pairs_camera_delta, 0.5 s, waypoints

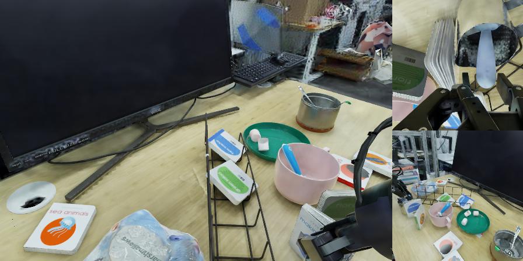R 173 154 366, -21 50 84, -91 22 -36, 39. Camera 432, 3 -84 -54

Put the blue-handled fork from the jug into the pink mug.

position x=-3 y=+7 z=+3 rotation rx=-0.9 ry=-0.5 rz=+1.0 grip=+1
